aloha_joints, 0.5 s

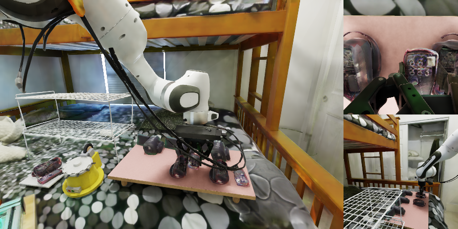R joints -13 29 9 -108 -5 138 -42, 630 -55 133, 0 1 -100, -64 77 1, 46. Camera 217 -471 509, 57 77 -30, 80 -60 -2
[-0.235, 0.504, 0.157, -1.885, -0.081, 2.405, -0.739, 0.52]

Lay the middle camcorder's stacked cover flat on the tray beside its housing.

[-0.234, 0.591, 0.137, -1.847, -0.106, 2.455, -0.740, 0.06]
